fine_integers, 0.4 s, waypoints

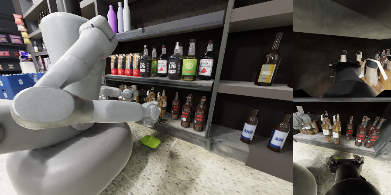R 300 -342 127, 78 20 -59, 27 -96 3, 97. L 688 -53 245, 91 -42 1, -42 -91 0, 29. Camera -320 -655 517, 79 54 -29, 56 -83 0
29977,-34247,12744,-26932,-3902,-13675,9660,68801,-5252,24527,19687,-4349,19876,2879

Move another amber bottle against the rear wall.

29977,-34246,12744,-26932,-3902,-13675,9660,62673,9689,24582,21256,-2093,21159,0
